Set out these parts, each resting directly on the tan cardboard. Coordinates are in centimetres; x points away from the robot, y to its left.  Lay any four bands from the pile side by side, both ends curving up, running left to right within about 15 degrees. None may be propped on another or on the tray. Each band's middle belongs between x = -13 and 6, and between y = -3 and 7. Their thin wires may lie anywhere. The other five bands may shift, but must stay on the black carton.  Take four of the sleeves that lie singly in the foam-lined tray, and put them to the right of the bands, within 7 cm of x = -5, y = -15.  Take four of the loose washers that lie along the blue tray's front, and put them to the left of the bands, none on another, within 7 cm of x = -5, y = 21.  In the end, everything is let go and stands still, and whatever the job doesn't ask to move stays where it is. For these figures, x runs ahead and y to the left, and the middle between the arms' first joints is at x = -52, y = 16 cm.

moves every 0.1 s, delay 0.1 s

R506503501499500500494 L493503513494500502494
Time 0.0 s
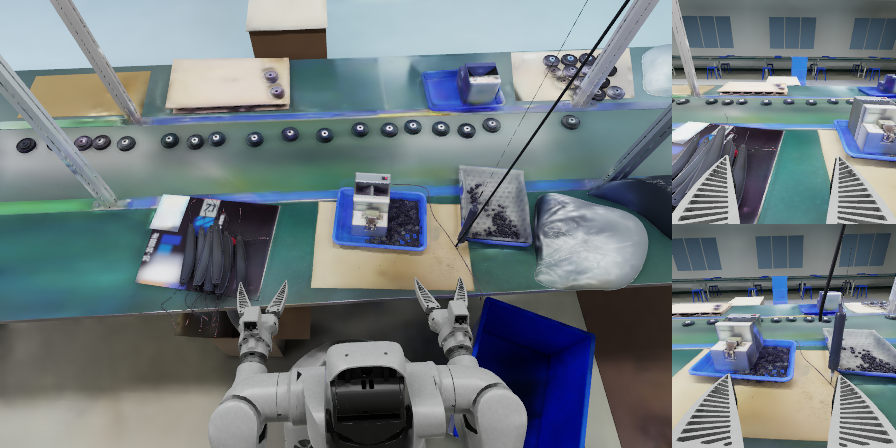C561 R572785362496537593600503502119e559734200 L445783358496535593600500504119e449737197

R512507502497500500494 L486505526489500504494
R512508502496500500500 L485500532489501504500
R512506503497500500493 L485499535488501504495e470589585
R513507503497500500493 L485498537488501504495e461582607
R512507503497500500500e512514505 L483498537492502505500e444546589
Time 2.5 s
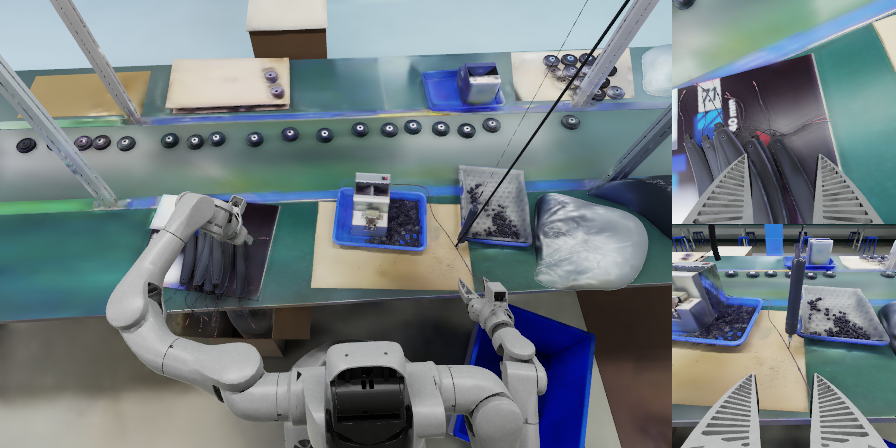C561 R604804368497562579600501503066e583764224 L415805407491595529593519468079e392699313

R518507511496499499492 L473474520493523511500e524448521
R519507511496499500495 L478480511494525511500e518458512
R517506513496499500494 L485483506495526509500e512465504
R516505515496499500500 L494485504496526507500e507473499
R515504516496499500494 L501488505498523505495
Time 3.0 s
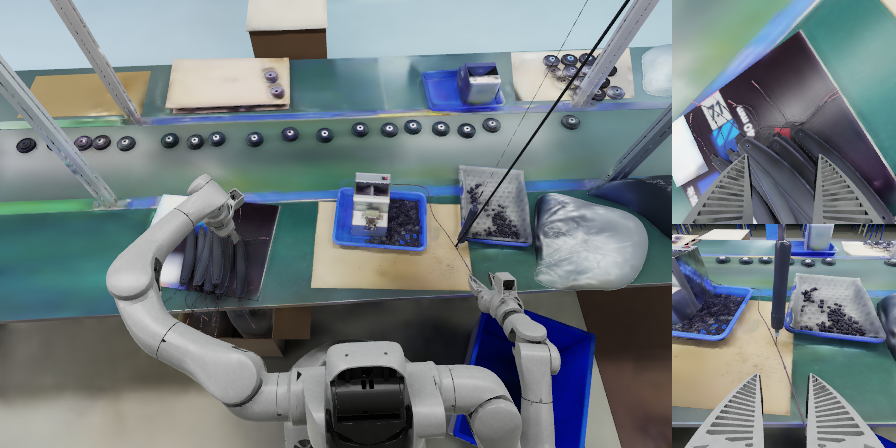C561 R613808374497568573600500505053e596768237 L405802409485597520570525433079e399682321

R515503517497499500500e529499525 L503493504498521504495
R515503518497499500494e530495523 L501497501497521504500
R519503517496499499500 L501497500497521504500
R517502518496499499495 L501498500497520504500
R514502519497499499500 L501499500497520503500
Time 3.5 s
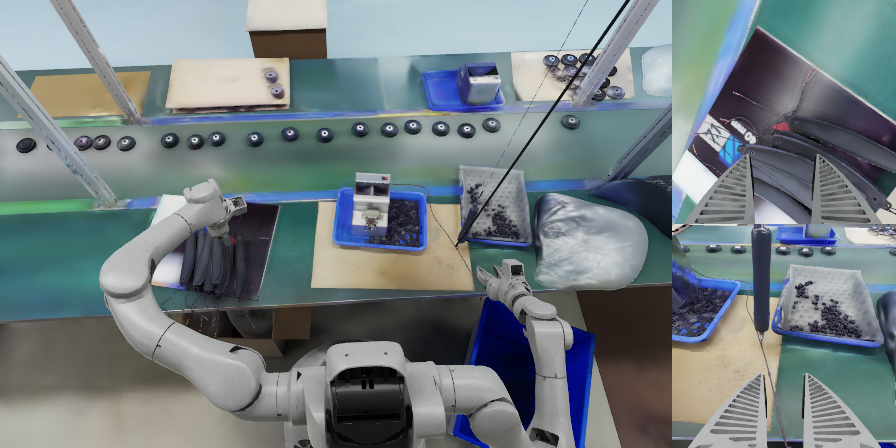C561 R621811382497573569600499506045e608767249 L403802407485597519540524411074e400677320

R512502520497498500495e525490522 L500499499497520503500
R512503519497498500500e527486520 L499499498497520504500
R515502520498499499495 L498500498497520504500
R514502520498499499500 L499501498497521503500
R512500522498498500500e521484521 L498501497496520503495
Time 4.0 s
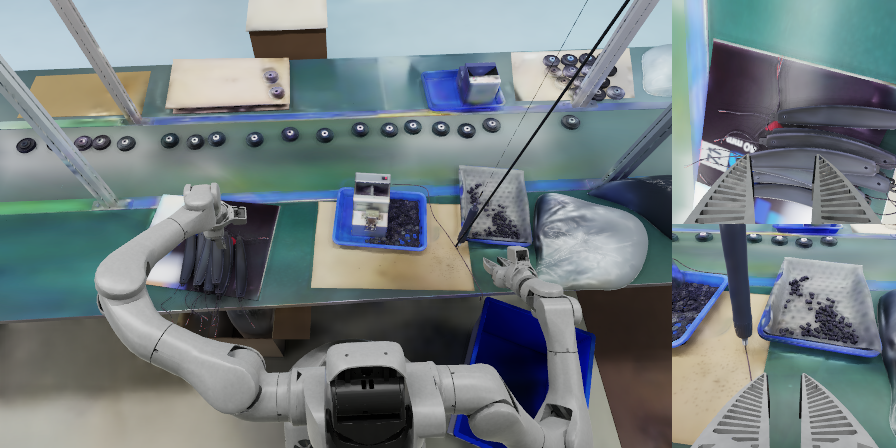C561 R627814391496576564600499508036e618762261 L402803405485597518504519402074e399676318

R511499523498498500500e523481520 L497500497496520503495
R514500522499498499495 L497501497497520504500e496502497
R513500522499498499495 L497501497497520504500e497503497
R511500523499498500500 L498503495496520503500
R512498524500497499500 L496504494495520503500
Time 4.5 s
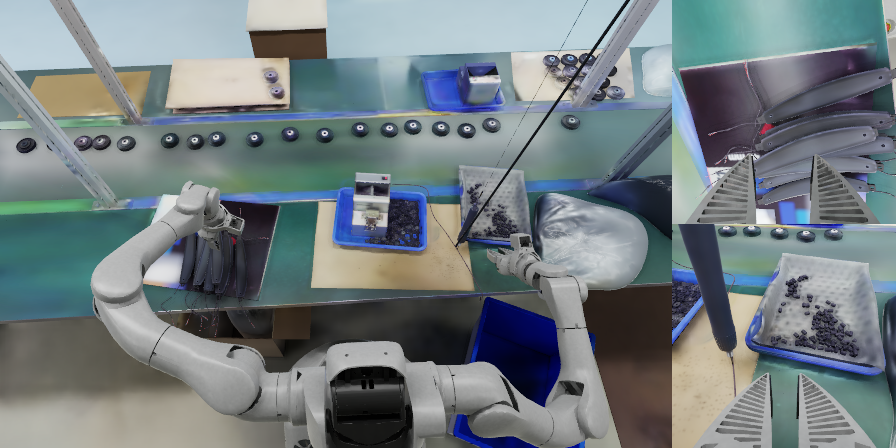C561 R630816401492579561599501512031e625756271 L400804403485597517469511406070e398676317

R512497525500497499506e514482520 L496503495495520503500
R512498524500497499506e513482520 L496502496496520503500
R511497525501497499508 L496503495496520504495
R510497525501498499505 L497503496496520503495
R510496527501498499506 L497502497496520503500
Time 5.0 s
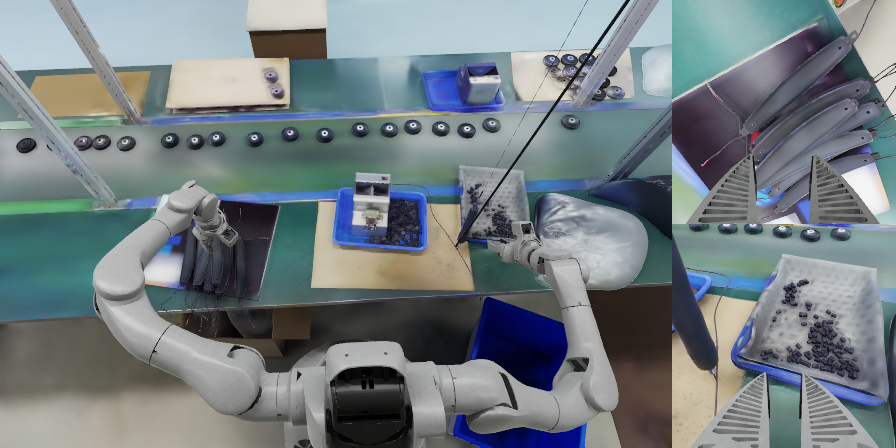C561 R634818410490580559599501516039e629750280 L398806400485598514441503419066e399676319

R510494528502497500505 L496503495496520503500
R510493529502497500507 L497504494495521503500
R510494529502497499505 L496504494495521503500
R509492530503497499506 L496504494495520503500
R509491530503497499500 L496505493495520503500
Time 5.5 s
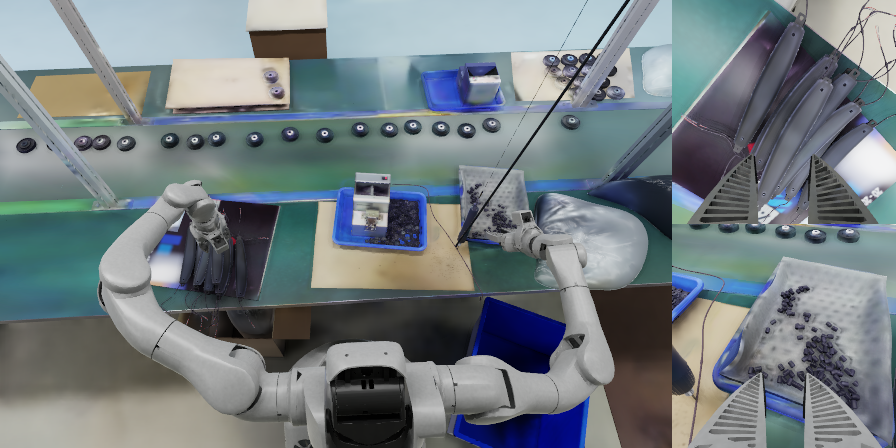C561 R636820422486580558597501523049e629747292 L396807398485598512415494448065e402675322

R508492527503497500506 L497504494496519502500
R506491525503497500505 L498503495496516502500
R505494521502498500500 L499502496497512501500
R502494514 L500501497498507501500e499504501
R502494512 L499501498498506501495
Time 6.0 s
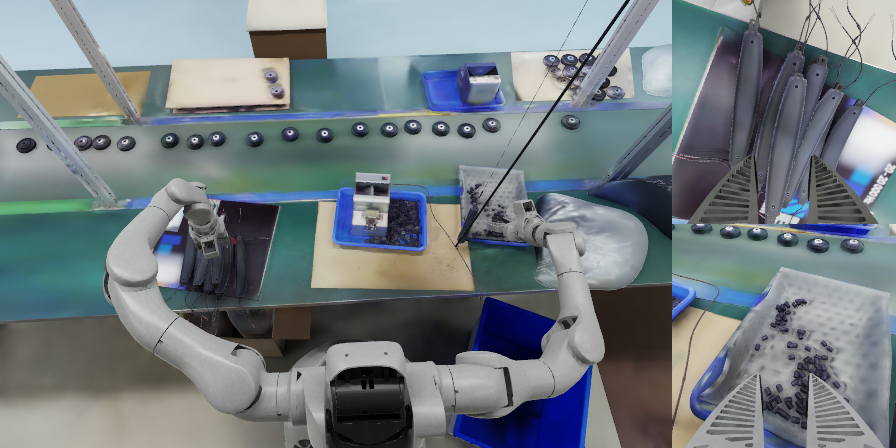C561 R638819431484579559596500526055e626747301 L395808397485598511405489471065e404675325

R502498509501499500500 L497504496498506501495
R501498509 L498503496498506500500
R501498509501499500500 L500501498499505500500
R501499508 L499500498499505501500
R502498508501499500500 L500501498499505501500
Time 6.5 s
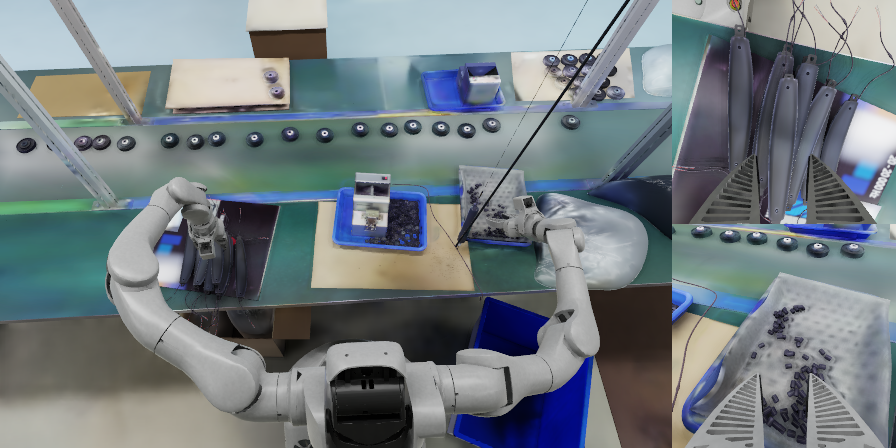C561 R639820434483579559596500528055e625747305 L393809396485598510403488479060e404676325

R501498508 L501501498498506500500
R501498506 L501501499499504500500
R500498504
hold
hold
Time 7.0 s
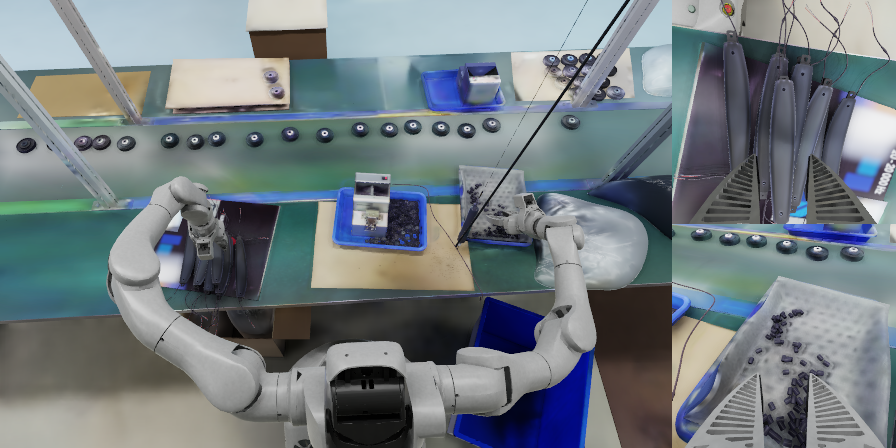C561 R639819436482578560596500528055e623747308 L393809395486599509402487485060e405676326

hold
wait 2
R499506508500499500488 L499506501500500500491
R498512515500499500488 L498513502500501500491
R496511522501500500478 L499518502500501500493
R495509524502501500485 L499518502
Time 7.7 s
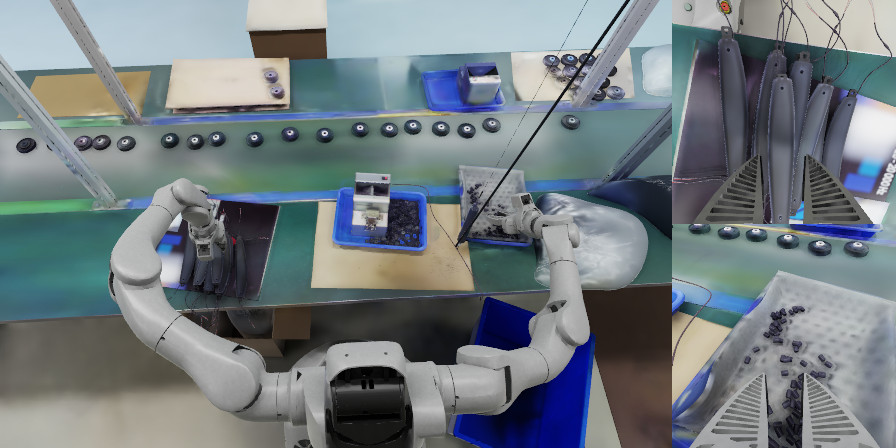C561 R639824439482579559596500529038e621748312 L393812396485598510402487486050e405678326

R495505516501501501493 L499511501
R497503508501500501490 L499510501
R499503503501500500489 L499513502
R500503501500500500494 L499510501
R500505500 L499509501
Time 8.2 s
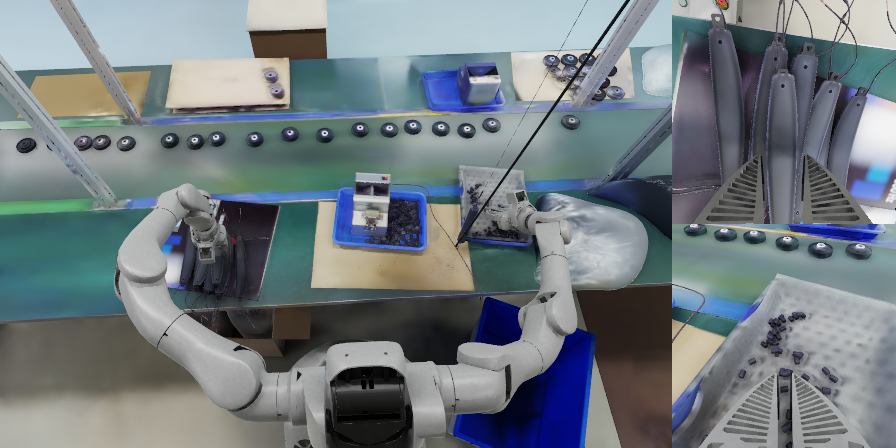C561 R637827444482578560596500529014e616749317 L392819396485598510402487486048e406681329

R500505501 L499509502
R500503501 L500508502
R500503501 L500506502
R500503501 L500506502
R499503501 L500506501
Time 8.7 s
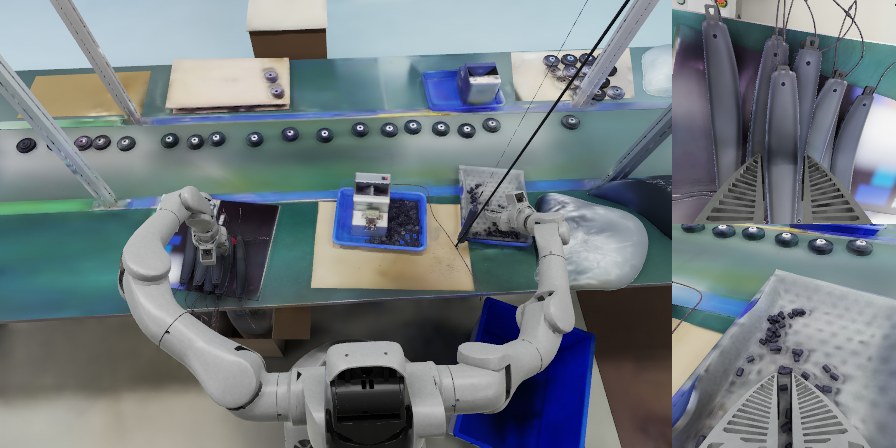C561 R637829444482578560596500529014e615749318 L392822397485598510402487486048e407683330

R500502501 L500505501
R500503501 L499505501
R500503501 L499505501
R499502500 L500504501
L501502501
